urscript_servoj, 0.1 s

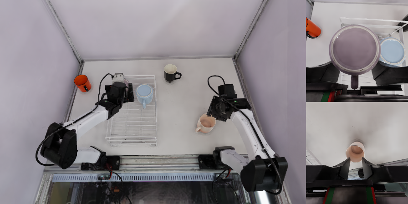R joints 4 59 49 -55 4 26, 210 -285 144, 43 -3 -90, -35 -93 -13, 42. L joints -27 77 44 -4 -25 -17, 351 200 145, 84 6 -54, 6 -100 -1, 88. Camera -180 -4 953, 51 3 -86, 0 -100 -4
servoj([0.0774, 1.0256, 0.8555, -0.9653, 0.0614, 0.4521]) # right
rq_move(134) # right
servoj([-0.4699, 1.3356, 0.7601, -0.0758, -0.4450, -0.2914]) # left
rq_move(0) # left

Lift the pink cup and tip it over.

servoj([0.0601, 1.0712, 0.8104, -0.9883, 0.1626, 0.4200]) # right
rq_move(135) # right
servoj([-0.4712, 1.3398, 0.7614, -0.0649, -0.4465, -0.2973]) # left
rq_move(114) # left
